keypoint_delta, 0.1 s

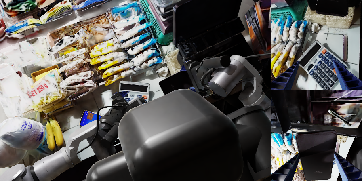R 211 976 235, -20 95 23, 44 30 -85, 81. L -6 1000 149, 44 68 58, 61 25 -75, 84. Camera 1158, 0 98 19, 100 0 0

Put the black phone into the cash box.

R556491521529518461489489525 L463531511465492540498523465
